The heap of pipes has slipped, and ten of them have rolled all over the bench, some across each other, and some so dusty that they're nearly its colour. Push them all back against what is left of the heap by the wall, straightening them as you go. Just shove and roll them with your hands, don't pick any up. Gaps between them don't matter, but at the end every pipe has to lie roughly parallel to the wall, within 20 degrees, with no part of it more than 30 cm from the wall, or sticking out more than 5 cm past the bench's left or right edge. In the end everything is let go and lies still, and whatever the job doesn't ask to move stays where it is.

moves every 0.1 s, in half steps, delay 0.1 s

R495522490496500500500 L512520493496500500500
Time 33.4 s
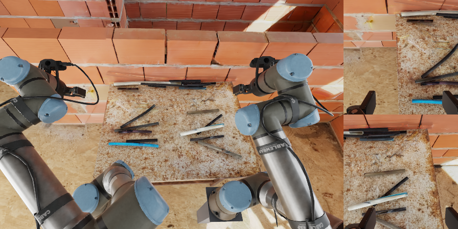C556 R581654378499588548600501500088 L395656377501588547600499500088

R493542482494500500500 L523542488494500500500
R486580467488498499500 L547578477488500501500
R483600457486498499500 L558598472486498499500
R479614451482498499500 L568612467484498499500
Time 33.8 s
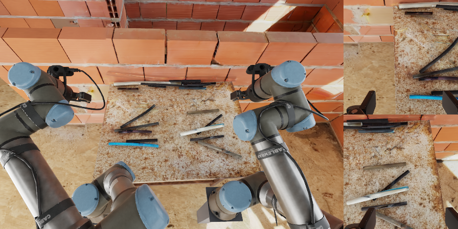C556 R579666373499591542600500501088 L402668373501591541600499501088

R481614451482500499500 L566612468484498499500
R479614451482498499500 L566612466484500501500
R481616449484498499500 L566612466484500501500
R481614449484498501500 L566610468484498501500
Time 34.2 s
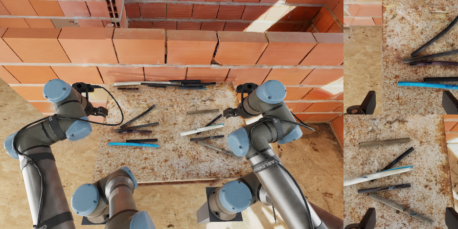C556 R576684365500594533600500501088 L413686368500595532600499502088

R479614451484498501500 L566610468482498499500
R479612451482498499500 L566612468482498499500
R479614451482498499500 L566614466482500499500
R481612451482500499500 L566614468484498501500
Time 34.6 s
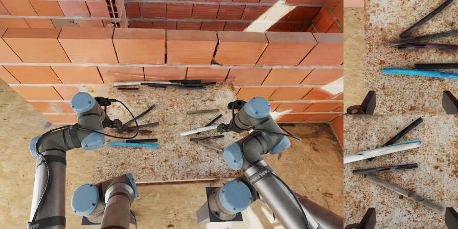C556 R572708355500598521600500503088 L426709361500598521600499503088

R479614451484500501500 L564612466484498499500
R479614451484498499500 L566612468484498499500
R479614451484498499500 L566612466482500499500
R479614453482498499500 L566614468482500501500
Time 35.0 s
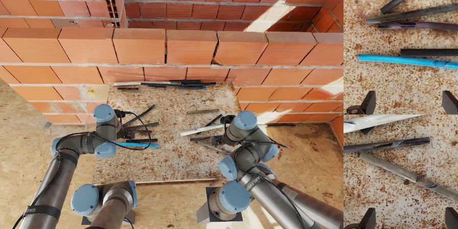C556 R569727347500599512600500504088 L436727356500599512600499504088

R479614451482498499500 L566612466482500501500
R483594461486498501500 L554592472486498501500
R488572469490500501500 L543570477490498499500
R495536484 L519536489
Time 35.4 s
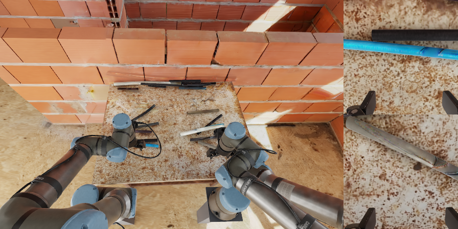C556 R565745339500600502600500505088 L447745350500600501600500505088

R497516492 L510516493
hold
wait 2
R500512502 L500512502
R498526502 L500526502
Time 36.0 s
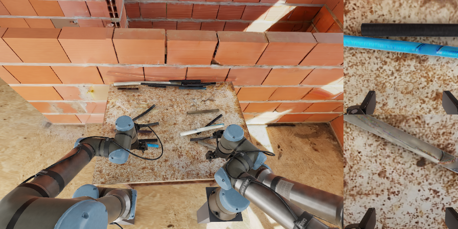C556 R565749338500600500600500504088 L449749349500600500600500505088

R500540506 L500540506
R499544510 L501544510
R499540520 L499538520
R500532528 L498532528
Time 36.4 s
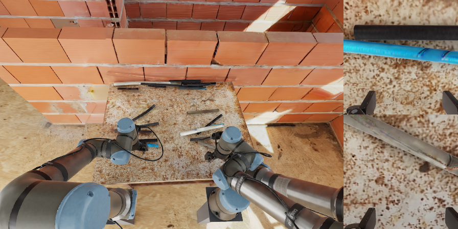C556 R564756339500600500600500504088 L449755351500600500600500505088

R501518540 L497518542
R497510550 L497512550
R496502562 L498502558
R497502570 L496502560
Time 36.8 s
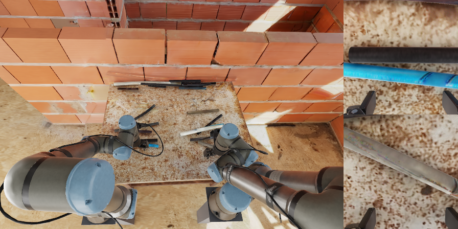C556 R564759346500600500600500504088 L449759358500600500600500505088

R497498576 L496498564
R497500576 L496500564
R497498576 L496500564
R497500574 L496500562
